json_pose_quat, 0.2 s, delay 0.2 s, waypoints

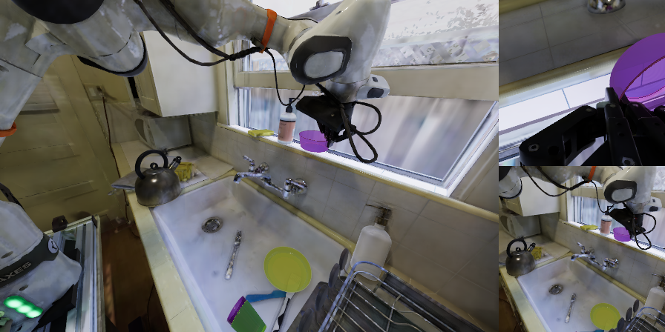R 772 -249 325, 39 16 -90, 17 95 24, 4. Camera 239 -460 499, 58 67 -46, 76 -65 1
{"arm": {"position": [0.772, -0.249, 0.325], "rotation": [0.192, 0.108, 0.970, 0.105], "gripper": 0.004}}

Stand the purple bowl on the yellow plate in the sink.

{"arm": {"position": [0.705, -0.277, 0.327], "rotation": [0.205, 0.131, 0.966, 0.093], "gripper": 0.000}}
